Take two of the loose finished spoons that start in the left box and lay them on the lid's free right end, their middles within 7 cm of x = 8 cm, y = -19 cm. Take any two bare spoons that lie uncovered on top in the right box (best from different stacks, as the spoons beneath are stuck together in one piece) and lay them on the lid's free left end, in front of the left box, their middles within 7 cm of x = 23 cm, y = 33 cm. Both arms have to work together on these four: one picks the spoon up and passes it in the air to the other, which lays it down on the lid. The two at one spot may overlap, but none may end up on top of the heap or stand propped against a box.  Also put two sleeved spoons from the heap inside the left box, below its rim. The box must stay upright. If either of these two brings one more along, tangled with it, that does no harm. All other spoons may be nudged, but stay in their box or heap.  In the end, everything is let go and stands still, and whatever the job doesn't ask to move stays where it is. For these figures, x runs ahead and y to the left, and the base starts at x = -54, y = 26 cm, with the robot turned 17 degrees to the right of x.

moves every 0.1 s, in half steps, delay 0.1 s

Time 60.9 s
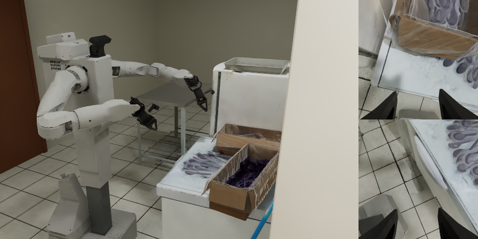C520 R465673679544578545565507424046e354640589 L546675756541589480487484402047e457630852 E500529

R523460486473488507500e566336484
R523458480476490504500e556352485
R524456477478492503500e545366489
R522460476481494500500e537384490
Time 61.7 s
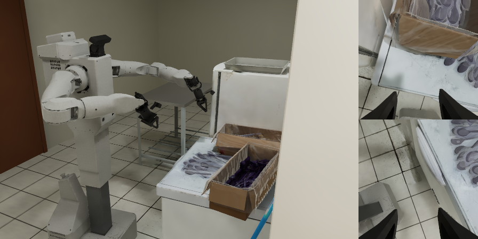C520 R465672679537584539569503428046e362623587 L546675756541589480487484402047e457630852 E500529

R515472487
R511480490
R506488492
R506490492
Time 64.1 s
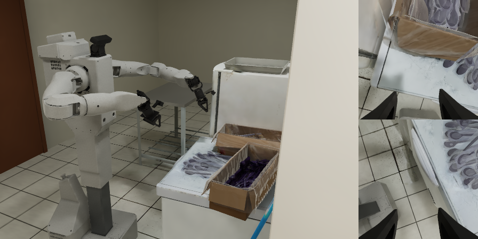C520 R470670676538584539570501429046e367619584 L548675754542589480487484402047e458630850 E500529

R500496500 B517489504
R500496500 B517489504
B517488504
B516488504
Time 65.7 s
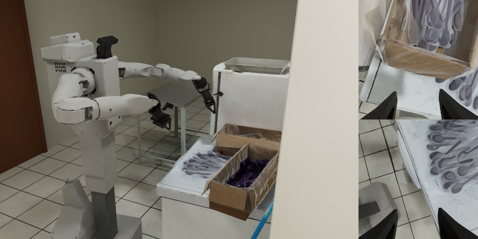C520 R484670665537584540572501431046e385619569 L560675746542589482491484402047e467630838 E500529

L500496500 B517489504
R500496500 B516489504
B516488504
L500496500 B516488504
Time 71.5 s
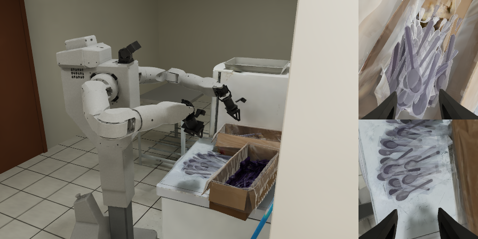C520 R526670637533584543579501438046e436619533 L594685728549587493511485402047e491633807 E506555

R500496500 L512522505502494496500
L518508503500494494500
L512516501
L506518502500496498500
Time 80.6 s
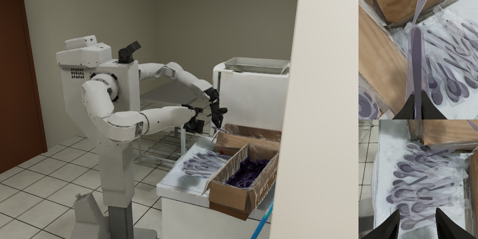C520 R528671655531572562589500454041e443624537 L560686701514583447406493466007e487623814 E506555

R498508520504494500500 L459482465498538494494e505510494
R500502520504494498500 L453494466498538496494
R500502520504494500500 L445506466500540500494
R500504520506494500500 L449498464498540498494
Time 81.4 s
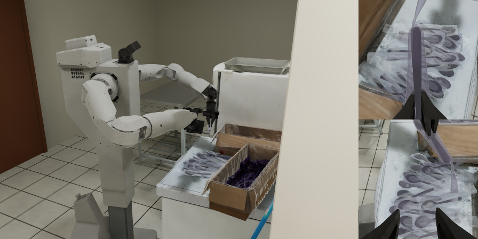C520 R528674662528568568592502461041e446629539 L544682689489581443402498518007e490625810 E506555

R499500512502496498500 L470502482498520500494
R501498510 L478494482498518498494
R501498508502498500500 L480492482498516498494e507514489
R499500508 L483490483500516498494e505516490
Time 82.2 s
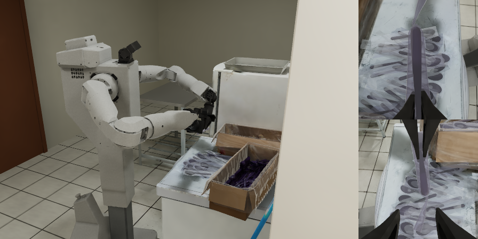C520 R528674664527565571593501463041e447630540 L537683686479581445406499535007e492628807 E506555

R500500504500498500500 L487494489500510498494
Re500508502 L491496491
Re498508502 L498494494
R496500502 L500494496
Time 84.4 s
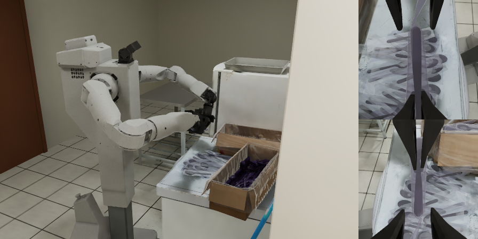C520 R530678670527564572593501464029e451634543 L536683685477581446408499539007e493628807 E506555

R505508514
R507506511 L500496500
R509508511
R507508513e507514511
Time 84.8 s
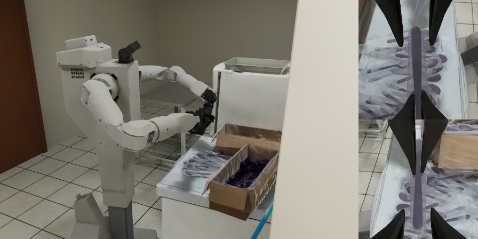C520 R531680673527564572593501464029e453636545 L536683685477581446408499539007e493628807 E506555

R505508514e505516510
R501506508
R502504506502500500496
R506502505
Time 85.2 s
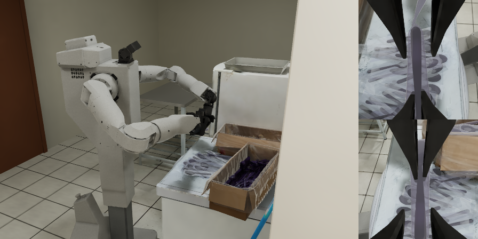C520 R531681674526564572594501465028e454639547 L536683685477581446408499539007e493628807 E506555

R504502504500502500472
R502498504500500500474
R502496500500500500489
R500496500500500500492 L500496498
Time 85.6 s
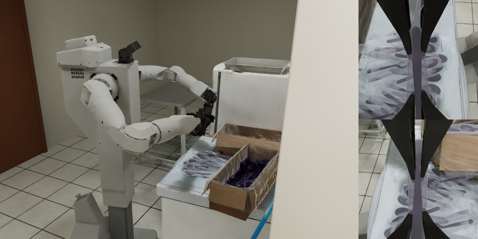C520 R532682675527564572593501464009e454639547 L536683685477581446408499539007e493628807 E506555

R500496500500500500492 L500496498
R502496502500500500492
R502496500
R500496500
hold
hold
hold
hold
R500496500
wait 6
L500496500500500500517
L500496500500500500517
L500496502500500500514
L500496502
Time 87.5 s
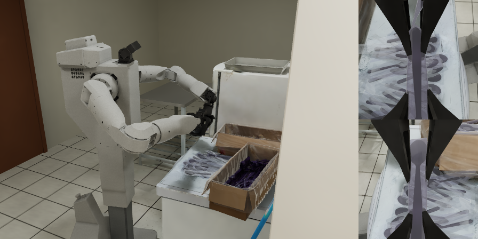C520 R532682675527564572593501464009e454639547 L536683684477581446408500539022e493628806 E506555

L502496502
L502496502
L502498502
L502496502500500500512
L500496502500500500512
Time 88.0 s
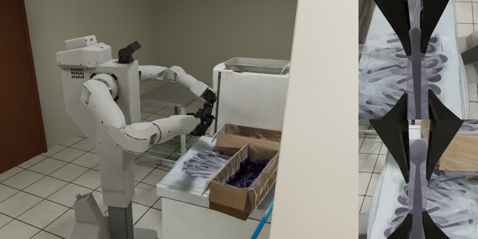C520 R532682675527564572593501464009e454639547 L536683684477581446408500539027e493628806 E506555

L500496500500500500507
hold
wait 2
L500492504500500500506
L503488508500500500506
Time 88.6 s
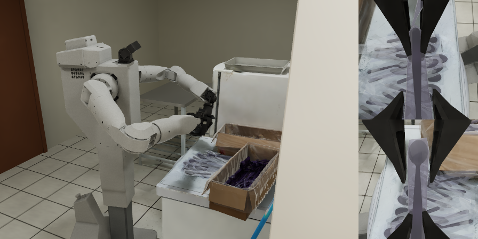C520 R532682675527564572593501464009e454639547 L536683684477581446408500539035e493628807 E506555

R494498496500504500492 L512474519500498500500
R485500491502510500492 L519462531500494500500
R464508479502520500492 L531466538502482502500
R447518464502530502492 L539476539504472502500
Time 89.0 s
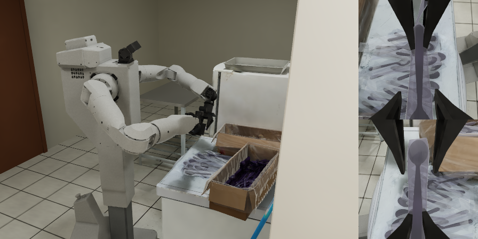C520 R530681674534562571591499458009e450641545 L538678689478581446406499535037e491626809 E506555

R434524457502534504492 L541496535506468502500
R430526457500534502492 L541506533506466502500
R450518472500522502492 L526506522504476502500
R452512474502522502492 L524508524502476504500
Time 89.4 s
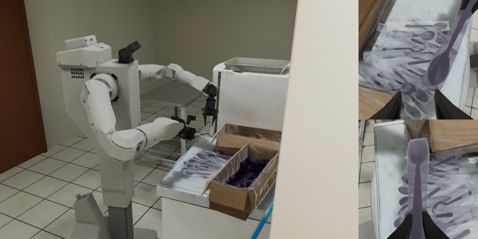C520 R518687667547563562579501439009e438645540 L546678694489583446401497515037e488626812 E506555

R451510464502532500492 L534508527504468504500
R450508478502522502492 L526508524504476504500
R446522472502522504492e443518486 L526510524504476504500
R449520462502532500492e435522489 L532510526504470504500
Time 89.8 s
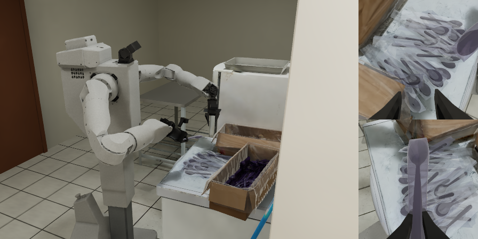C520 R511688661558562552567500426009e428647537 L551679698498584446400495497037e487627813 E506555

R452514474502524500492 L524508522502478504500
R444536472500524506492 L526510526502476506500
R453538462502530502492 L534510527504468506500
R468522472502520500492 L524508522504476504500
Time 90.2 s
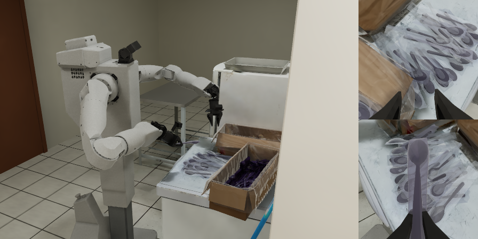C520 R504692655569560540550500413009e420650535 L558680702506586449403493477037e486628814 E506555

R462534475500520502492 L522510522502478506500
R467542462500528500492 L530510528502470506500e498492504
R470534474502520500492 L526510522502476504500e500484504
R462542477500518504492e458520503 L526504524502476504500
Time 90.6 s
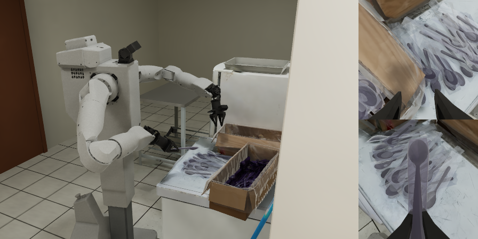C520 R496701650573561531537502407009e413653535 L562684706511587451409489461037e485629814 E506555

R467542463500528500492e452526506 L538496527502470504500
R469536468500524498492e458522505 L526500520500476504500
R453556470500524504492 L524508524502476506505
R457554463500528502492 L532508526502470506505e508470497
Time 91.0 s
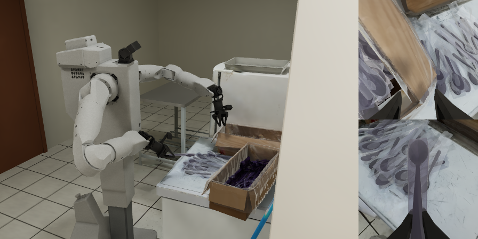C520 R492707644579559518522501402009e406658536 L569685710518587455418488444039e486626814 E506555

R470538472500522502492 L528498520502478504500
R466542471502524502492e381572542 L538490521502476500500
R459556461500532500492e331596570 L542494523500468504500
R457558463500530502492e335592571 L521504512498478506500
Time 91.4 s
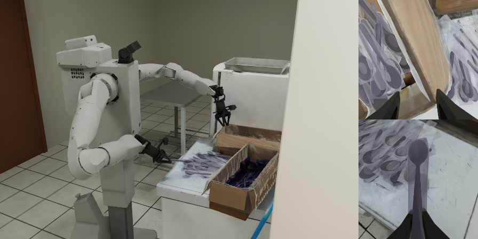C520 R489710640581558511512501401009e398663539 L576685716524588460432486428041e486624814 E506555

R466574457500532502492e340594579 L525508516500478504500
R476588448498536502492e346596584 L534508523500468506500
R496596448498534504492e361598591 L536510521499466508500
R510600451498530504492e375598594 L532514520500472506500
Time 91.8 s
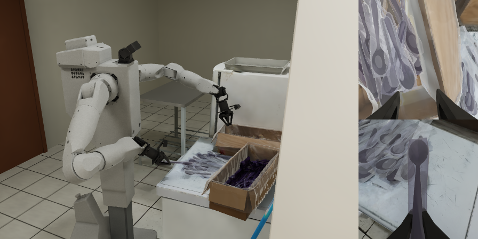C520 R489714639582557506506502400009e390670543 L582687721528590466449484415041e488625813 E506555

R518596454498526504492e387594593 L523512512498478504500
R523592460498522504492e401586592 L520514504498484502500e511492489
R521584466498518506492e412576585 L516518503500488502500e511494489
R518572474498512506492e426564578 L516514503502492502500
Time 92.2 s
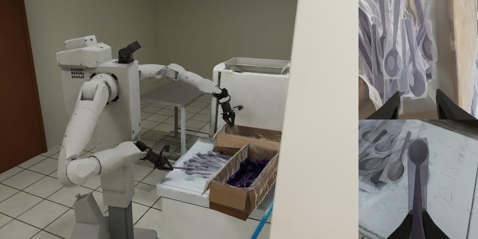C520 R494721635582557500499501400009e382679552 L586692724530590470461483410041e489625811 E506555

R513558483500508506492e441552567 L516504495498494500500
R504540494500506506492e456536552 L510506497498494502500
R494522502 L504510498
R497506508 L504514496
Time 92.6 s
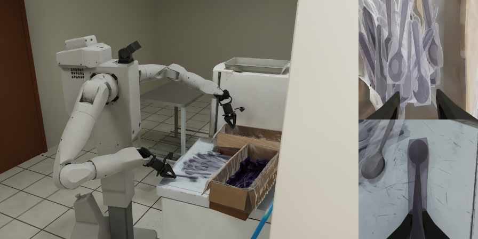C520 R495730634580560496495501400009e373687561 L589692723531590470465481408041e491626809 E506555

R506498498e480510524 L506514494
R508498497e472516530 L503512492
R496504504 L500508494
R487510513 L500502496
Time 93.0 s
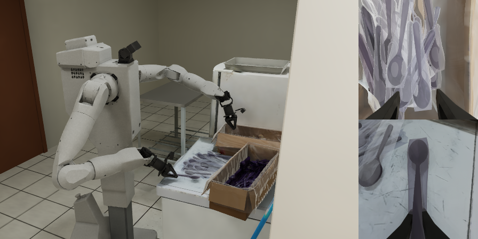C520 R497729633581558496494500400009e371689564 L590694723531590470465481408041e491626808 E506555

R496500502
R502496498
R502496498
hold
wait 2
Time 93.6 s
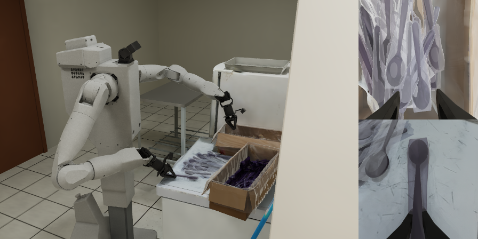C520 R496730634581559496495501400009e370690565 L590694722531590470465481408041e492627808 E506555

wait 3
R500496500500500500514 L502506498
R500496500500500500514 L506514496
R500496500500500500512 L511534487502498500487
Re472510528 L515550481502498500487
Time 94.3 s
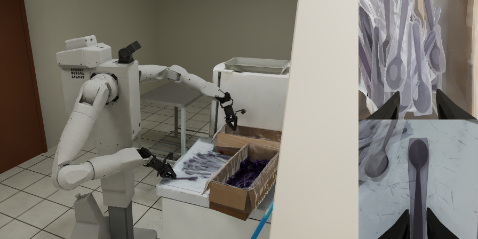C520 R496730634581559496495501400022e369690566 L591697722532590470466481408036e493628806 E506555

R494494500e463512535 L512554479502500500486
R483496507 L510552479500500500494
R463486515 L511538485
R458464503e445486514 L511528489
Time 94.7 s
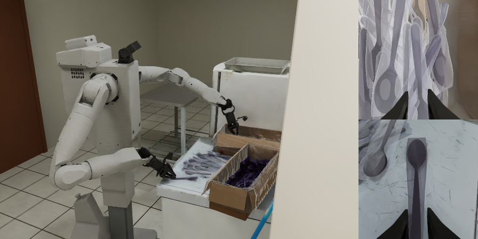C520 R494729634580559497495501400022e364691570 L594708718532590471466482408022e496632802 E506555

R460454499500498498500e439484517 L508518493
R454462506500496500500 L506512496e501514490
R469470516502492502506 L502504498e500512496
R492470507500492502506e475498520 L498504500
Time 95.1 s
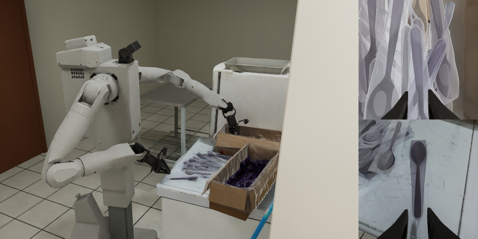C520 R486722635581559499497502400024e357689571 L596711717533590470466482408022e496634800 E506555

R508468499498492500505e480506526 L496502500502500502486
R506470504500494498500 L500496500500500500486
R501476518502490502500 L500496500500500500487
R506472506500492500500e497502510 L500496498500500500493
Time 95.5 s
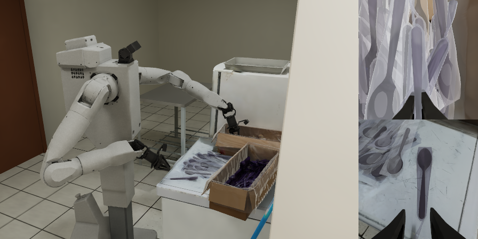C520 R487717636580560503502501400028e355689573 L595711717532590471466482408007e496635800 E506555

R508470503500492498505e495504512 L500494498500500500494
R508468501500494498505 L500492500500500500494
R505474508500492500505 L500478500
R508470505500492500500 L500466502
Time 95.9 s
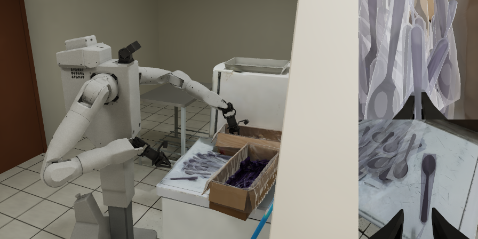C520 R489713637580559507508502400033e356689572 L595711717532590471466482408007e496634800 E506555

R510470503500492498500 L500440502
R510470501498494498500 L504426504
R506478500 L509434509
R506480500500496498505 L507446509
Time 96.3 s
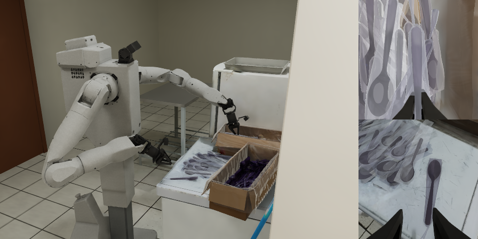C520 R490709639580559511512501401034e358689571 L595700716532590470465482408007e496632801 E506555

R506482500500496498505 L501458508
R506484500 L498464506
R504484498498498500500 L501468508
R504486498e513490483 L503472508
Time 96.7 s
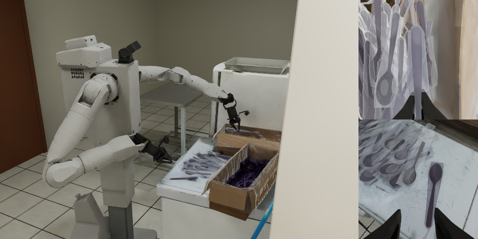C520 R490707639580559512514502401038e359689570 L594695716531590471465482408007e496629802 E506555

R504488498e513488481 L505472508
R506488496498498498500 L504474506
R506488496 L501478508
R504488498 L501478508e500478506
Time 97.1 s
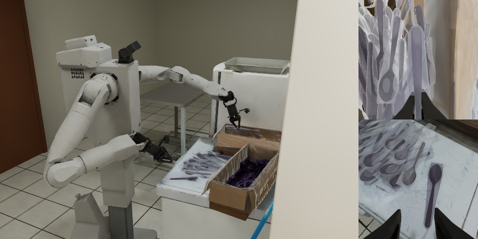C520 R491706639579560513515501401038e361688568 L595691716532590471465482408007e496627802 E506555

R504488498500498498500 L503476508e500478506
R502490500 L506476506
R502492500 L504484504
R504490498 L500494506
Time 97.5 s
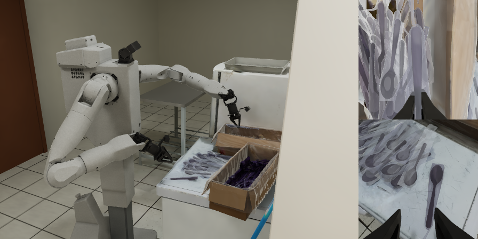C520 R491706639579559513516501401038e361688567 L595689716532590471465482408007e497626802 E506555

R504490496 L498496506
R502492498 L500496506
R500496500 L500496504
L500496502
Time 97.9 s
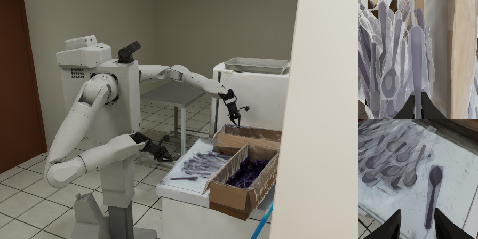C520 R491705639580559514516501401038e362688567 L595689717532590471466482408007e496625803 E506555

R500496500 L500496502
R500496498 L500496500
hold
R500496500 L500496500
L500496500
hold
L500496500
L500496500
L500496500
R504492504500496500500 L494496496500506500494
R508488505500492500500 L487494493500512498494
R521478512500486500500 L473492484502524496494
R529472516498480500500 L460492479502532494494
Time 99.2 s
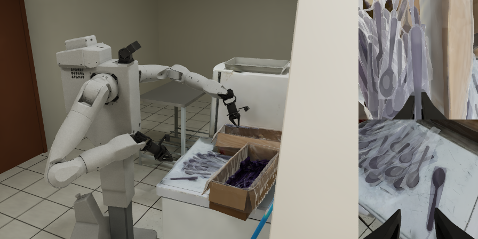C520 R492704641578559518522502402038e365688565 L592688715530590468458483411007e495625804 E506555

R536466519498478500500e576480452 L452490476502536494494
R538466519498476500500e584472445 L450492476502536494494
R540464519498472500500e586468447 L450492476502536494494
R545460516498472498500e587468453 L450490474500538494494
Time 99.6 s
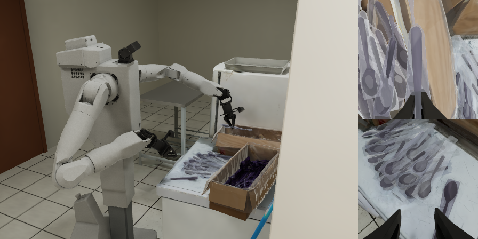C520 R497699646573560532538503407038e377685559 L582687709525589461435486426007e493624807 E506555

R545460516496474498500 L452488474500538494494
R544460519496474500500e587466461 L454486476499538492494
R544460519498474500500e589460461 L454484474497538492494
R544458523500472500500e591454463 L454484474497538492494
